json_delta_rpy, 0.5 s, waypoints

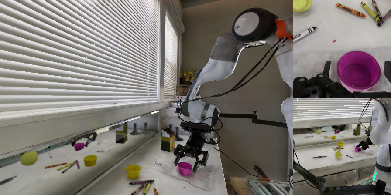R 379 -91 31, 41 74 -53, 87 -48 0, 80. Camera 425 517 330, 19 -98 -2, -98 -19 1

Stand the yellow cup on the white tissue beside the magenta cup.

{"arm": {"position": {"x": -14.7, "y": -20.2, "z": 39.5}, "rotation": {"roll": -0.4, "pitch": 0.0, "yaw": 0.3}, "grip": 0.91}}
